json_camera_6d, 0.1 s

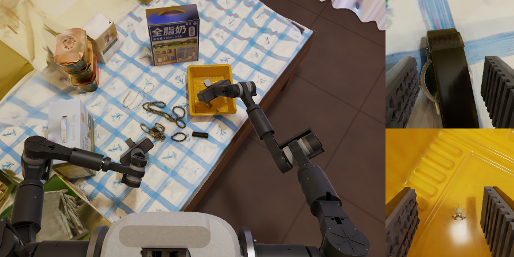R 61 -180 1518, -34 -12 93, 83 -50 24, 36. L -255 82 1403, -23 -12 97, 78 -62 11, 37. Camera 1345, 0 -43 -90
{"right": {"position": [0.061, -0.180, 1.518], "rotation": [-0.437, -0.858, -0.270, 0.832, -0.499, 0.242], "gripper": 0.036}, "left": {"position": [-0.255, 0.082, 1.403], "rotation": [-0.587, -0.775, -0.235, 0.776, -0.621, 0.109], "gripper": 0.037}}

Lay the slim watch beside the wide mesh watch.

{"right": {"position": [0.061, -0.180, 1.518], "rotation": [-0.437, -0.858, -0.270, 0.832, -0.499, 0.243], "gripper": 0.037}, "left": {"position": [-0.254, 0.077, 1.393], "rotation": [-0.586, -0.777, -0.231, 0.778, -0.619, 0.107], "gripper": 0.038}}
